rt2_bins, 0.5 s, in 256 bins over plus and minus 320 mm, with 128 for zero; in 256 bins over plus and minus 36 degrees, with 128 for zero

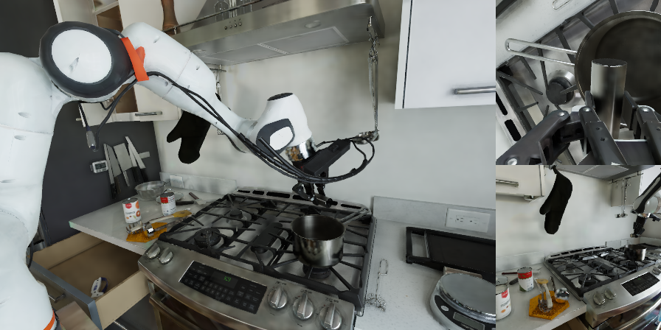R 684 -277 246, 37 -15 -92, -85 34 -40, 31. Camera -3 -559 546, 75 61 -24, 62 -78 -7

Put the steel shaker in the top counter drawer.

0 133 158 123 138 131 129 255
